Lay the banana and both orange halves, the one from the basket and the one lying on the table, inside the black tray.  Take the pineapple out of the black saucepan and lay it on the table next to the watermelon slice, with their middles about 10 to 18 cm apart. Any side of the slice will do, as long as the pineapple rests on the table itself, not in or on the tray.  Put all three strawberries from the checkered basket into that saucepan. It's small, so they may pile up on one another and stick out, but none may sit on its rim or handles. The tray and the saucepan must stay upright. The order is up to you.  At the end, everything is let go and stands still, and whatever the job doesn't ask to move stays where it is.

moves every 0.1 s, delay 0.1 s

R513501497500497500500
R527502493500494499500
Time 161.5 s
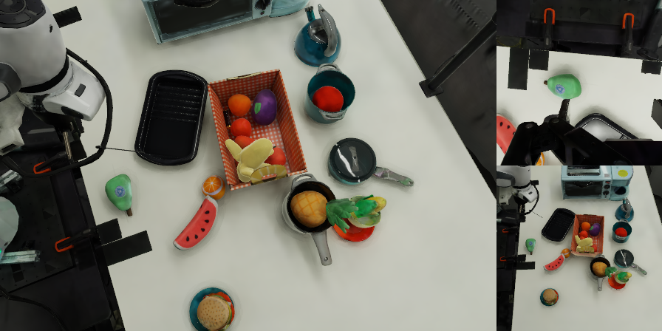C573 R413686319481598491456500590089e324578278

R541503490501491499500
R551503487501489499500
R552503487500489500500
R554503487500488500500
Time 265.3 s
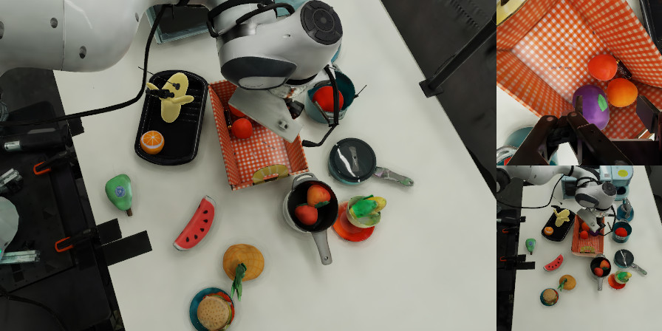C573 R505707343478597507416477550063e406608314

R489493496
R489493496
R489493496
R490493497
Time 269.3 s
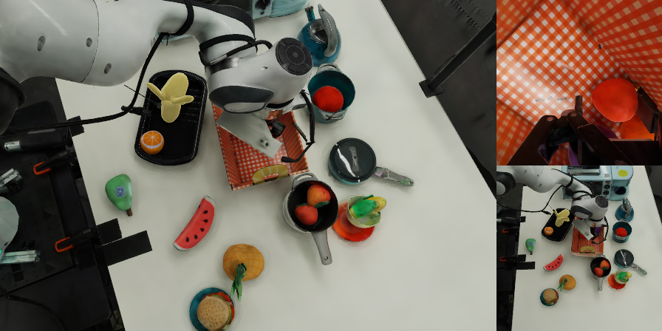C573 R497734342478597504417479551063e408612316

R491507503
R493502503
R493500503
R493500503
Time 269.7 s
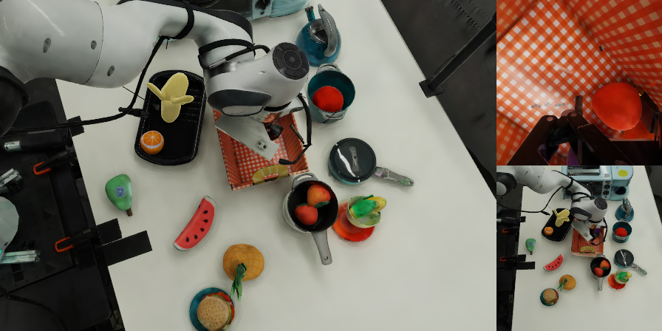C573 R496736342478597504417479551063e409613316

R493500502
R494499500
R496497499
R497495498
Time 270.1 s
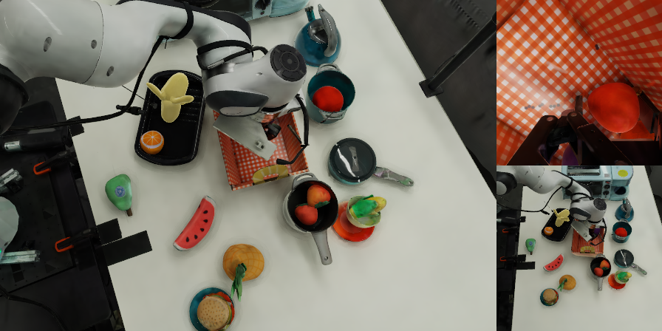C573 R495737343477597505417478551063e408613317

R498495499
R499496499501500500460
R499498500500500500460
R500500500500500501460
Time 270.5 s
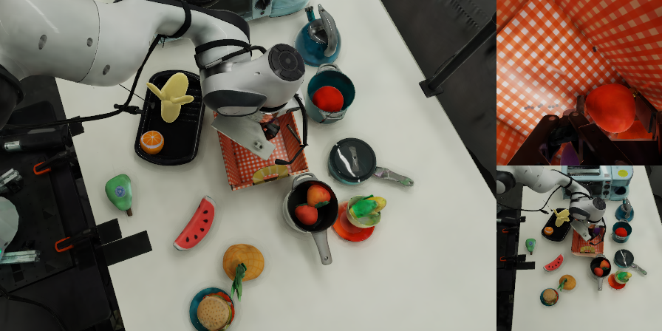C573 R495736343478597505417478551055e408612317

R500501500500500501460
R500502500500500501460
R500502500500500501460
R500502500500500501460
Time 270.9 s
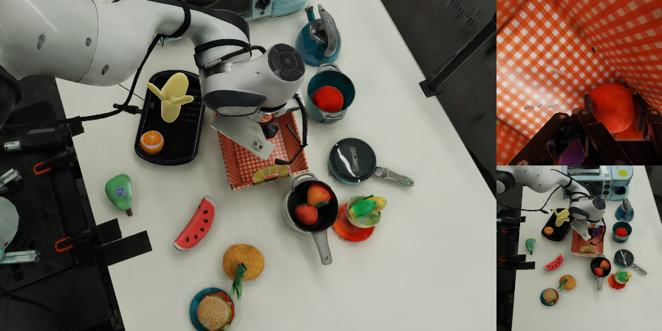C573 R495735343478597505417478551045e407611317

hold
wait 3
R501497499
R501492499
R505479498
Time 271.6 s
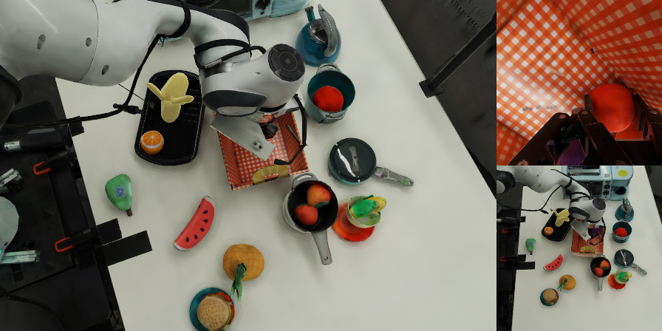C573 R494735342477597505417477551044e407611316

R509466497
R513451497
R514442496
R513438496
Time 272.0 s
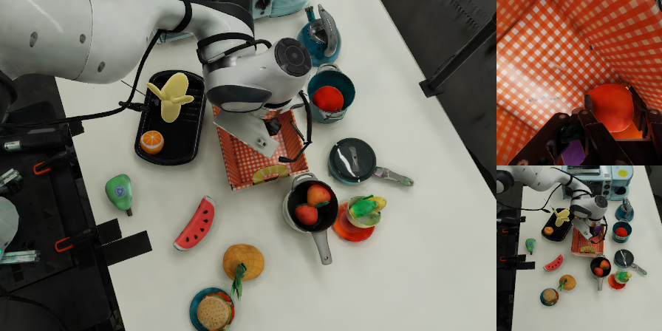C573 R496728342476597506417476551044e407610316

R511438495
R509446495
R507454495497500499490
R505470495497501499490
